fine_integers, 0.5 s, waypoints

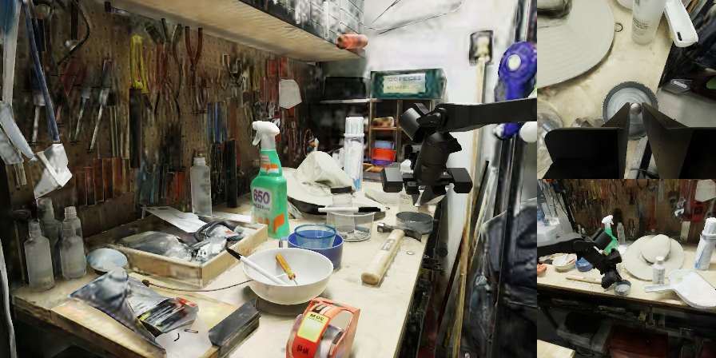R 398 -436 74, 22 -54 -82, -93 -38 0, 11. Camera 323 474 290, 45 -87 -19, -89 -46 -1
39807,-43562,7373,22461,-15132,7129,1093

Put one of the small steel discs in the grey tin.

40585,-45757,2013,22429,-15232,7096,527
